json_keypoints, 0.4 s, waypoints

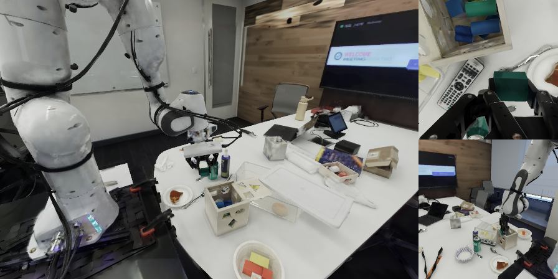R 418 11 199, 13 -4 -99, -90 43 -13, 40. Camera 126 -511 649, 46 77 -44, 86 -52 0
{"arm": {"points": [402.7, 15.3, 317.6, 445.2, -2.0, 202.7, 391.2, 23.7, 194.7]}}

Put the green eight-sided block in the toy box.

{"arm": {"points": [437.9, -40.3, 308.8, 472.3, -47.8, 193.6, 452.8, -42.7, 189.3]}}
